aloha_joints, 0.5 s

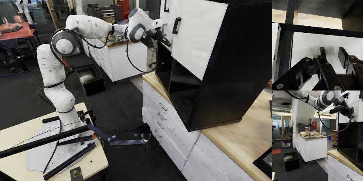R joints 18 8 -24 -96 0 155 5, 779 -68 586, 77 -12 -63, 16 99 1, 30. Camera 92 -775 919, 40 67 -62, 86 -51 -1
[0.309, 0.144, -0.417, -1.667, 0.000, 2.703, 0.083, 0.34]

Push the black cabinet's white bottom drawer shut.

[0.294, 0.183, -0.410, -1.604, 0.055, 2.661, 0.027, 0.34]
